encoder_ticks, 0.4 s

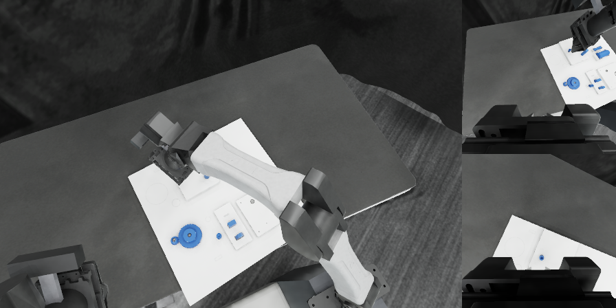R joints 29 130 115 -50 -2 1, 440 3 66, 36 23 -90, 49 -87 -3, 30. L joints 1 62 61 -56 9 13, 239 236 173, 54 -15 -83, -26 -97 0, 30. Camera 147 0 762, 38 -18 -91, -43 -90 0
2377,3531,3358,1483,2028,2058,30,2056,2752,2744,1411,2152,2198,30

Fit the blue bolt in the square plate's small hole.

2376,3535,3378,1481,2049,2057,30,2056,2752,2744,1411,2152,2198,32
